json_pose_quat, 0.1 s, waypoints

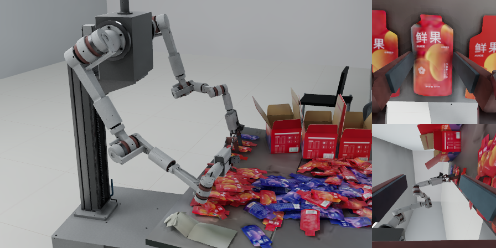R 593 -210 182, 18 98 2, 2 1 -100, 78. L 570 182 16, 27 -4 -96, -14 -99 0, 61. Base. Camera 777 -1811 868, -22 91 -34, 97 24 0
{"right": {"position": [0.593, -0.210, 0.182], "rotation": [0.710, -0.699, 0.057, -0.068], "gripper": 0.078}, "left": {"position": [0.570, 0.182, 0.016], "rotation": [0.009, 0.988, -0.069, 0.139], "gripper": 0.061}, "base": [0.000, 0.000, 0.000]}

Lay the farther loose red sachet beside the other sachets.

{"right": {"position": [0.594, -0.209, 0.182], "rotation": [0.707, -0.702, 0.060, -0.066]}, "left": {"position": [0.570, 0.182, 0.014], "rotation": [0.008, 0.988, -0.068, 0.138], "gripper": 0.072}, "base": [0.000, 0.000, -0.001]}
